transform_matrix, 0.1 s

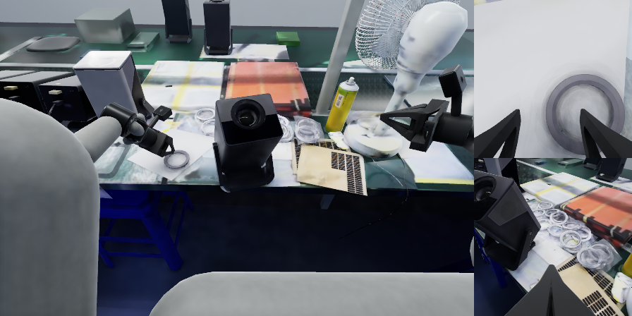R 484 -263 283, 68 68 -27, 71 -70 0, 0. L 633 299 51, 46 -26 -85, -50 -87 0, 53. Base. Camera 64 58 585, 70 0 -72, 0 -100 0
right matrix: 0.186 0.710 0.679 0.484 0.190 -0.704 0.685 -0.263 0.964 0.002 -0.265 0.283; gripper: 0.000
left matrix: 0.740 -0.495 0.455 0.633 -0.419 -0.869 -0.264 0.299 0.526 0.004 -0.851 0.051; gripper: 0.053
base: 0.000 0.000 0.000

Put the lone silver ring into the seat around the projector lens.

right matrix: 0.187 0.710 0.679 0.484 0.188 -0.704 0.685 -0.263 0.964 0.000 -0.266 0.283
left matrix: 0.736 -0.498 0.459 0.634 -0.424 -0.867 -0.262 0.299 0.528 -0.002 -0.849 0.046; gripper: 0.054
base: 0.000 0.000 -0.001
